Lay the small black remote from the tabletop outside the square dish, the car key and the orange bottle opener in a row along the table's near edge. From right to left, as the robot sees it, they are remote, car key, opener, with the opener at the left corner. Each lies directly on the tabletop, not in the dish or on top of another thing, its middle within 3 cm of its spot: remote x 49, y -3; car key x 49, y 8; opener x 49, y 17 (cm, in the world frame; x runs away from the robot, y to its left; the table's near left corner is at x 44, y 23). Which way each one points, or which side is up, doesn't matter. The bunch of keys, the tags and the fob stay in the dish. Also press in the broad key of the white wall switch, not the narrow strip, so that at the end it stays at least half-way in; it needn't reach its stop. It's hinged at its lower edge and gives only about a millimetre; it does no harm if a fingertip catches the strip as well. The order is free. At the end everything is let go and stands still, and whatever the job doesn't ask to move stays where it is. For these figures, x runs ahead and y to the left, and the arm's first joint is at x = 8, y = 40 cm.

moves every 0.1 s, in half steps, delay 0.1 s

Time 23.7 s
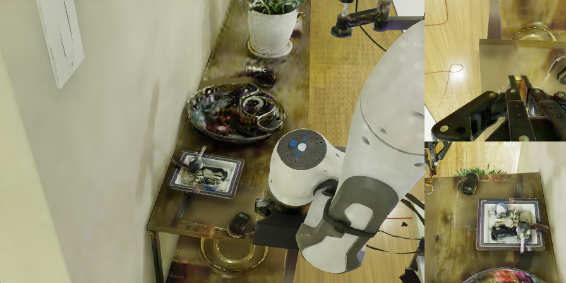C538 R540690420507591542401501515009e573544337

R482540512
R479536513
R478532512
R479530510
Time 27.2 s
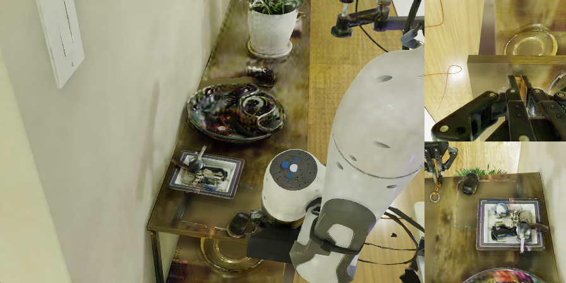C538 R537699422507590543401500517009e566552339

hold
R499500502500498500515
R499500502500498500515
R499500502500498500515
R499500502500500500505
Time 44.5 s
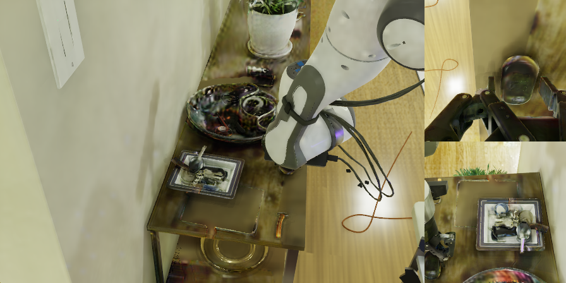C538 R549700479505595531401500516054e573555391

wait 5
R499472497
R499444494
R476416493497502501500
R453398488494504501500
R427420487492506504478
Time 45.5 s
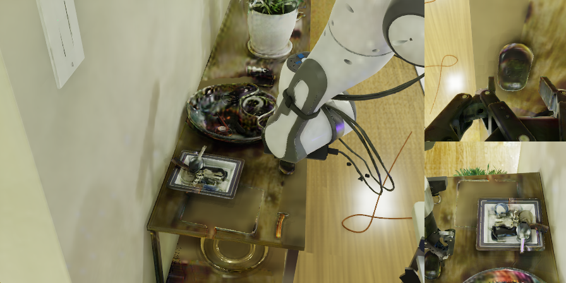C538 R548693480505595532401499516054e574552388

R412452492492508504479
R405482502493508503480
R405502516496508502500
R402510524497510501500
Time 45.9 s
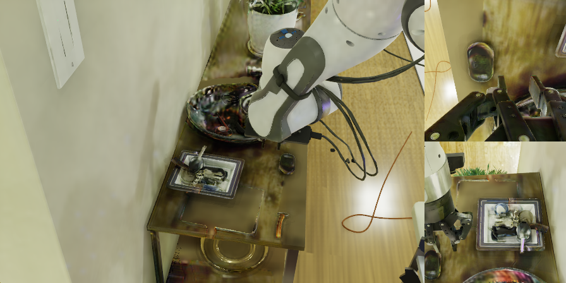C538 R535683477501596528402496518033e575547382

R400518527497510501500
R396522527497510501500
R391522526497510501500
R391522526497510501500
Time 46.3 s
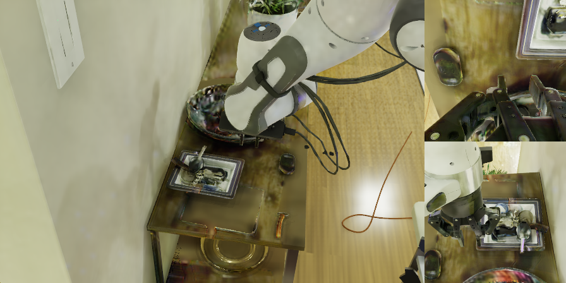C538 R522682478500596526402495521033e571551382

R394522525497510501500
R403522527499508502500
R416522525499508502500
R430524523498508499500
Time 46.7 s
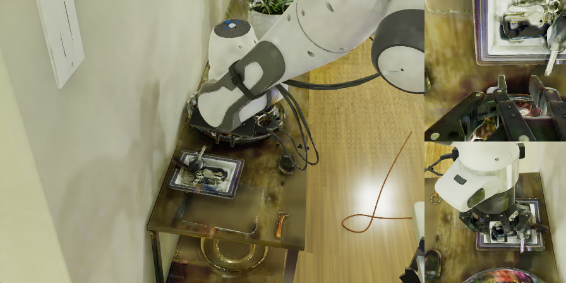C538 R508682479499597525403493523033e567557383

R445522521498508499500
R453522519498508499500
R462520520498508499500
R468520519497508501500
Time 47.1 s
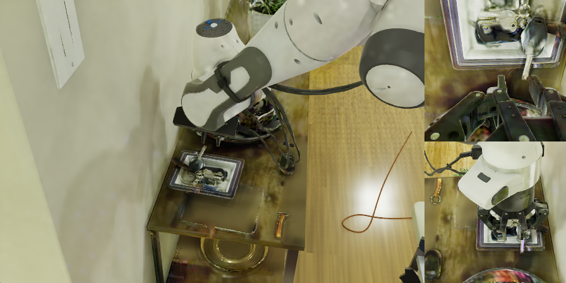C538 R500682479499597525403493524033e565562383

R472520520497506501500
R475520519498506499500
R477520520498506499500
R478520519497508501500
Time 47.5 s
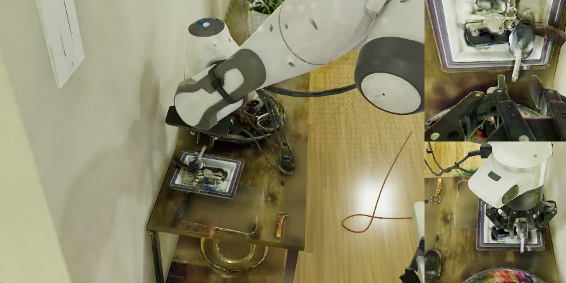C538 R496682480499597525403493524033e564564384

R482520519498508499500
R489520519498506499500
R493520517498506499500
R496520517498506499500
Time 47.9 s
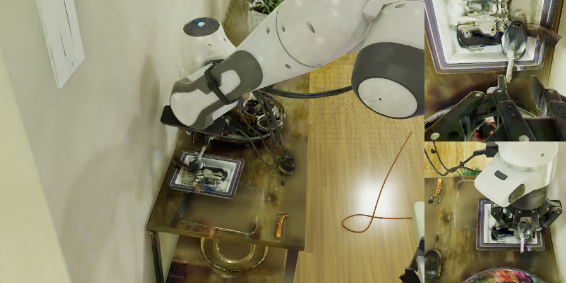C538 R494682480499597525403492525033e563566384

R498520518498506499500
R498520518498506499500
R496518517
R492512512
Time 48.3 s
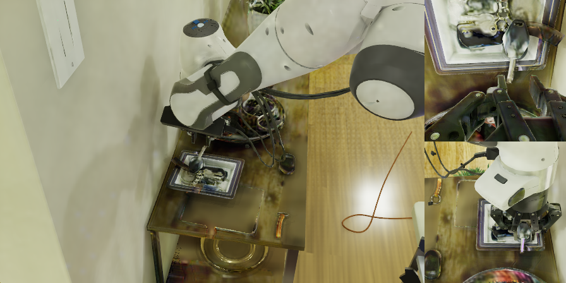C538 R495684481500597524404493527033e563567385

R493504507
R494496501
R497494498
R502494497
